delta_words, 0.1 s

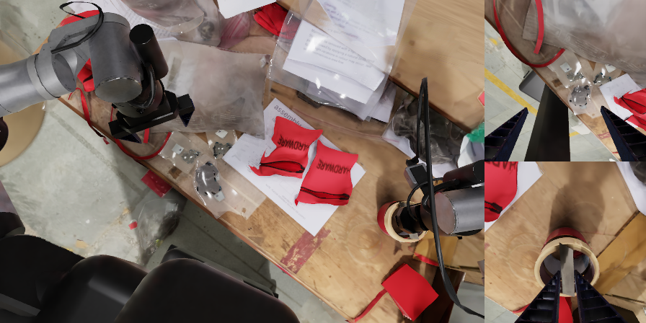R 382 892 7, 0 100 1, 97 0 26, 21. L -174 820 194, 5 99 -13, 93 0 36, 102. Camera 984, 0 99 15, 100 0 0

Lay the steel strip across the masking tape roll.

R open 7 L right 0 open 1
